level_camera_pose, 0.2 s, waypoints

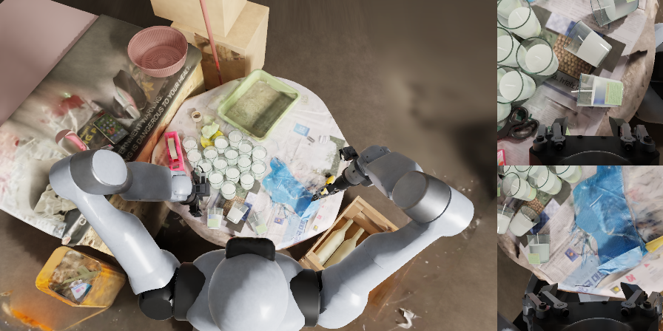R 294 1119 393, -36 93 -8, 84 36 40, 89. L -166 1208 380, 15 99 7, 6 6 -100, 59. Camera 1347, 2 91 42, 100 -2 0
R574780348464593492584536540089 L459802345515599507506506400059

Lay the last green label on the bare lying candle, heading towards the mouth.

R574780348464593492584536540090 L458802345515599507506506400059
